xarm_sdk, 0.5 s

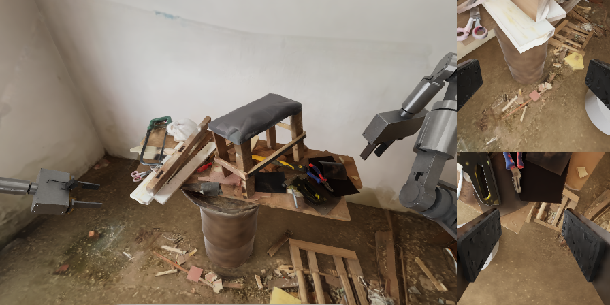R 626 -487 254, 17 5 -98, 30 -95 0, 51. L 576 492 90, 37 -67 -64, -88 -48 0, 89. Base. Head 0 40. Camera 57 2 731, 77 0 -64, 0 -100 0
right.set_servo_cartesian([625.7, -487.2, 254.4, 180.0, -10.2, 17.5])
right.set_gripper_position(464)
left.set_servo_cartesian([575.7, 491.7, 90.5, 179.9, -49.9, -61.2])
left.set_gripper_position(805)
base.move(0.0, 0.0, 0.0)
head.move(0.0, 40.0)

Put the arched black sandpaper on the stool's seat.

right.set_servo_cartesian([625.7, -487.2, 254.4, 180.0, -10.3, 17.6])
right.set_gripper_position(448)
left.set_servo_cartesian([575.8, 491.8, 90.6, 180.0, -49.9, -61.2])
left.set_gripper_position(795)
base.move(23.7, -7.8, 0.6)
head.move(0.0, 39.9)
